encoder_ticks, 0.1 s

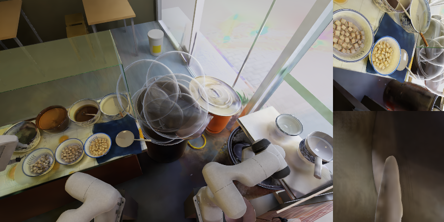R joints -65 79 9 -98 43 150 -33, 290 -626 -274, 28 50 -82, -35 -74 -57, 12. L joints 156 85 -116 -122 28 76 25, 160 654 412, 33 -58 -74, 47 -58 67, 76. Camera -154 -25 1219, 56 -2 -83, -2 -100 1
1304,2951,2152,932,2533,3756,1672,12,3828,3016,732,663,2361,2908,2336,76

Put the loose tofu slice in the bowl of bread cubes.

1298,2944,2154,918,2534,3757,1667,14,3828,3016,732,663,2361,2908,2336,78
